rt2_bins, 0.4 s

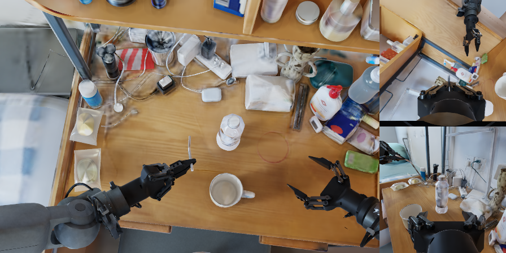R 339 -228 192, 47 74 -47, 85 -53 0, 89. L 314 33 278, 59 -80 -12, -49 -24 -84, 5. Camera 116 14 1330, 26 3 -97, 13 -99 0

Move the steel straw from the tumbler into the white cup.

0 128 128 128 128 128 128 0 60 92 116 140 108 59 255
